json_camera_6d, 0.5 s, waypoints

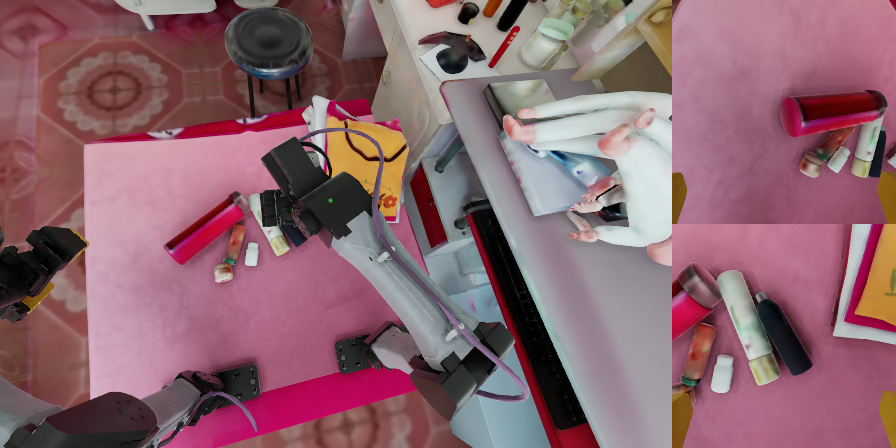R -73 -34 607, -27 -7 96, 96 -9 26, 93. L -448 67 501, 4 -17 98, 69 -71 -15, 93. Camera 776, 11 -32 -94
{"right": {"position": [-0.073, -0.034, 0.607], "rotation": [-0.067, -0.994, -0.088, 0.961, -0.088, 0.261], "gripper": 0.093}, "left": {"position": [-0.448, 0.067, 0.501], "rotation": [-0.720, -0.688, -0.089, 0.692, -0.706, -0.151], "gripper": 0.093}}

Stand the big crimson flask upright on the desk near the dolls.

{"right": {"position": [-0.146, -0.027, 0.628], "rotation": [0.050, -0.997, -0.050, 0.962, 0.034, 0.273], "gripper": 0.093}, "left": {"position": [-0.469, 0.084, 0.504], "rotation": [-0.858, -0.514, -0.026, 0.494, -0.808, -0.321], "gripper": 0.093}}
